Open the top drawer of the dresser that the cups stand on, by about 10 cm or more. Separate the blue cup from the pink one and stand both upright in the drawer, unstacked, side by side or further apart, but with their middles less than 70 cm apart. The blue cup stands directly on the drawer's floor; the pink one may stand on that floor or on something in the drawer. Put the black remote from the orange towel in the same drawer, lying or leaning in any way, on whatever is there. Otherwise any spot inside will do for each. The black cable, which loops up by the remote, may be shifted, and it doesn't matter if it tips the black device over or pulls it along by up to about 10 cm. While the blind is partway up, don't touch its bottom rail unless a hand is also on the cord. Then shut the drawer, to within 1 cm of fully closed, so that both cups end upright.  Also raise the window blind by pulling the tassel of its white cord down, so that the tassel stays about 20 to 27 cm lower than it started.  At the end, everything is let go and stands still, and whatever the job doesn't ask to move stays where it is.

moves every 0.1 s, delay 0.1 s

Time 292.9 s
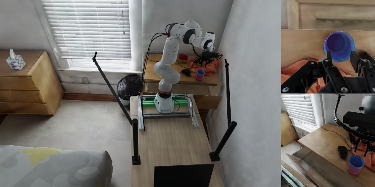C545 R659789637500599487400501506039e578667577

hold
hold
hold
hold
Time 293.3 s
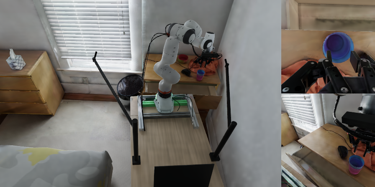C545 R658789637501599487400501506039e577667577

hold
R501503501501500500540
R500506500502500500540
R500509500503500500540
R500511499503500500536
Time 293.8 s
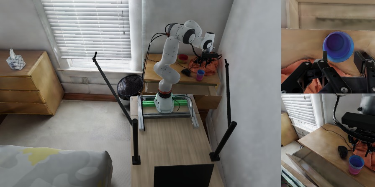C545 R658790637501599489400502506061e577667577

R500511498504500500527
R500511498504500500518
R501511498504500501509
R501510498504500501500
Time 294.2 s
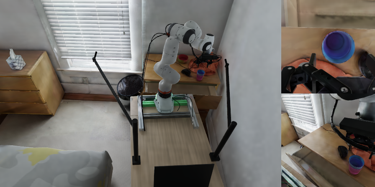C545 R658793637501600493400501506088e577667576

R501510499504500500500
R501511499504500500500
R500512499503500500500
R500512499503500500500
